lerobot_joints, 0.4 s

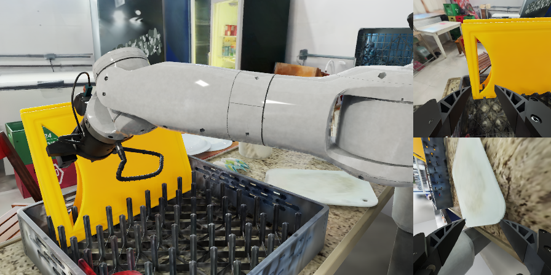R joints -49 18 9 -136 121 40 10, 171 -162 56, 3 75 -66, -1 -66 -75, 72. L joints 23 5 -25 -76 -75 36 -28, 490 596 221, 79 -5 -61, -7 -100 -1, 58. Camera -83 866 460, 64 -71 -31, -74 -67 1
{"right_j1.pos": -49.4, "right_j2.pos": 18.4, "right_j3.pos": 9.1, "right_j4.pos": -135.6, "right_j5.pos": 121.3, "right_j6.pos": 39.5, "right_j7.pos": 9.6, "right_grip.pos": 80, "left_j1.pos": 22.7, "left_j2.pos": 5.0, "left_j3.pos": -24.6, "left_j4.pos": -76.4, "left_j5.pos": -74.7, "left_j6.pos": 36.2, "left_j7.pos": -27.7, "left_grip.pos": 65}

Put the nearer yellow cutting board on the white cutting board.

{"right_j1.pos": -47.8, "right_j2.pos": 25.0, "right_j3.pos": 10.7, "right_j4.pos": -133.9, "right_j5.pos": 119.1, "right_j6.pos": 45.2, "right_j7.pos": 16.9, "right_grip.pos": 80, "left_j1.pos": 23.8, "left_j2.pos": -3.8, "left_j3.pos": -23.1, "left_j4.pos": -63.8, "left_j5.pos": -74.7, "left_j6.pos": 28.9, "left_j7.pos": -27.1, "left_grip.pos": 64}
